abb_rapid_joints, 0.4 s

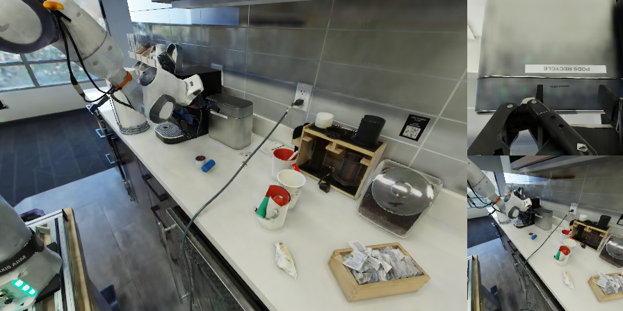R joints 14 20 2 -122 10 201 -9, 735 190 198, 82 19 -54, -23 97 0, 64. Camera 246 -573 521, 53 65 -54, 78 -62 1
MoveAbsJ [14.5,20.2,2.3,-122.0,9.9,200.8,-9.4], vmax, fine, tool0;
g_MoveTo 64.3;

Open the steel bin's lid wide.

MoveAbsJ [14.5,23.5,1.6,-116.1,10.3,198.1,-10.2], vmax, fine, tool0;
g_MoveTo 5.0;
